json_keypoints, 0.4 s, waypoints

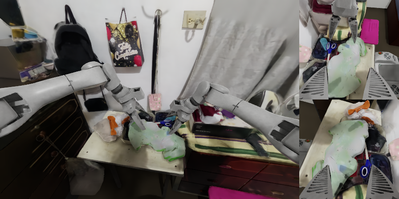R 598 -100 167, 15 44 -89, 98 1 17, 119. L 554 64 257, 5 -47 -88, -100 -3 -5, 119. Base. Camera 55 27 766, 81 0 -59, 0 -100 0
{"right": {"points": [580.0, -153.0, 272.9, 530.2, -101.0, 154.6, 666.7, -99.8, 178.8]}, "left": {"points": [547.0, 119.8, 362.5, 484.3, 61.8, 253.3, 622.9, 65.7, 259.9]}, "base": [0.0, 0.0, 0.000]}

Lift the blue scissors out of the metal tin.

{"right": {"points": [580.1, -153.1, 273.0, 530.2, -100.9, 154.7, 666.8, -99.9, 178.9]}, "left": {"points": [547.0, 119.8, 362.5, 484.1, 61.8, 253.5, 622.8, 65.6, 259.8]}, "base": [18.9, -2.1, 0.007]}
